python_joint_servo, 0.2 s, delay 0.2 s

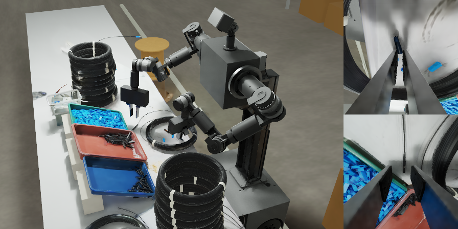R joints 153 -83 33 80 54 -104 13, 438 -232 82, 9 8 -99, -71 71 -1, 29. L joints 40 107 138 78 -35 -105 12, 242 -32 21, 7 -26 -96, 96 26 0, 7. Camera 830 1476 1274, -28 -78 -56, -94 34 0
right.servo_j([2.668, -1.443, 0.580, 1.402, 0.947, -1.820, 0.228])
right.gripper.move(0.029)
left.servo_j([0.698, 1.865, 2.414, 1.359, -0.610, -1.837, 0.207])
left.gripper.move(0.007)

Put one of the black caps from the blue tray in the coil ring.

right.gripper.move(0.030)
left.servo_j([0.685, 1.850, 2.440, 1.354, -0.643, -1.815, 0.189])
left.gripper.move(0.001)
